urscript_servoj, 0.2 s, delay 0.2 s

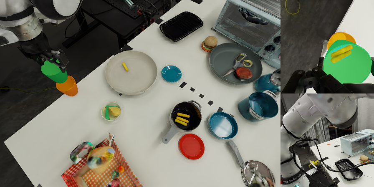R joints -34 60 -58 -76 50 110 -30, 235 -702 179, -2 -3 -100, 89 45 -3, 77. Camera 699 -755 654, -29 34 -89, 76 65 0
servoj([-0.5852, 1.0406, -1.0166, -1.3194, 0.8713, 1.9255, -0.5221])
rq_move(32)

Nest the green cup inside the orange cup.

servoj([-0.6178, 1.0699, -0.9984, -1.2619, 0.8960, 1.8846, -0.5035])
rq_move(149)
